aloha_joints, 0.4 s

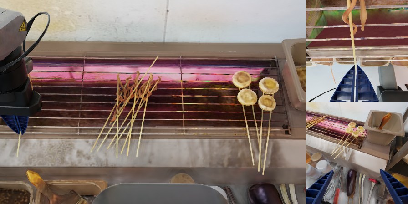R joints 62 -49 -69 -129 56 -57 43, 243 -411 290, 74 33 -59, 40 -92 -1, 102. L joints -113 57 -119 -67 -46 -87 -109, 387 259 201, -31 0 -95, 0 -100 0, 3. Camera 16 -4 1043, 47 -4 -88, -1 -100 4
[-1.977, 1.002, -2.082, -1.174, -0.796, -1.524, -1.901, 0.02, 1.077, -0.851, -1.199, -2.255, 0.970, -1.003, 0.746, 1.00]

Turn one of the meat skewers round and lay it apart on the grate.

[-1.870, 1.021, -1.936, -1.175, -0.904, -1.551, -1.946, 0.17, 1.077, -0.851, -1.199, -2.255, 0.970, -1.003, 0.746, 1.00]
